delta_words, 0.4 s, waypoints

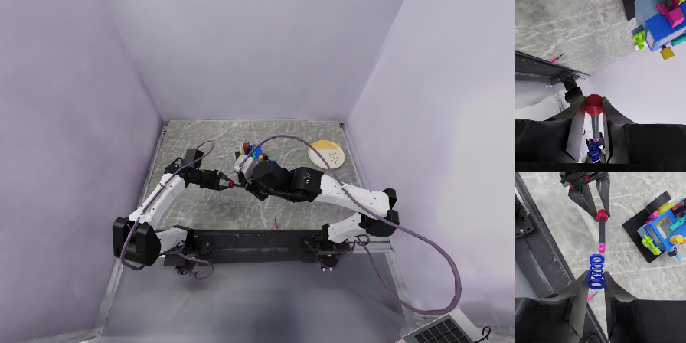R -10 647 333, -63 64 43, 46 -14 88, 20. L -107 755 407, 62 75 23, 20 -43 88, 22. Camera 937, 1 85 53, 100 -2 0

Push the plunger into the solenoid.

R left 1 down 5 away 6 tipaway 1 cw 2 close 20 L up 3 away 2 tipaway 0 close 22
